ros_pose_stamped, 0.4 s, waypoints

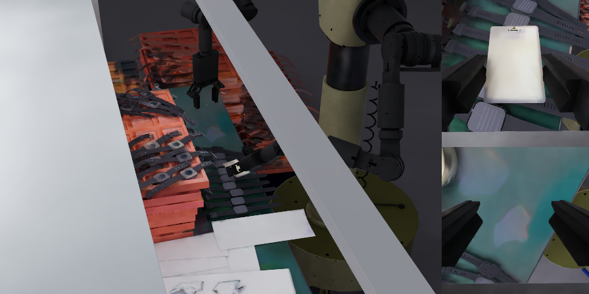R 524 -152 95, 0 -1 -100, -94 -35 0, 64. L 493 219 63, 23 -67 -71, -95 -32 -1, 53. Base. Camera 922 1882 1364, -18 -80 -58, -98 22 0
right_pose: {position: {x: 0.5237, y: -0.1515, z: 0.0946}, orientation: {x: 0.821, y: -0.571, z: 0.004, w: 0.004}}
right_gripper: {position: 0.0645}
left_pose: {position: {x: 0.4925, y: 0.2186, z: 0.0628}, orientation: {x: 0.750, y: -0.539, z: 0.313, w: 0.220}}
left_gripper: {position: 0.0528}
base: {forward: 0.0000, left: 0.0000, turn_left: 0.000}

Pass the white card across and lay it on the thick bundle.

right_pose: {position: {x: 0.5236, y: -0.1514, z: 0.0947}, orientation: {x: 0.821, y: -0.571, z: 0.004, w: 0.004}}
right_gripper: {position: 0.0670}
left_pose: {position: {x: 0.4995, y: 0.3565, z: 0.0653}, orientation: {x: 0.792, y: -0.475, z: 0.332, w: 0.191}}
left_gripper: {position: 0.0496}
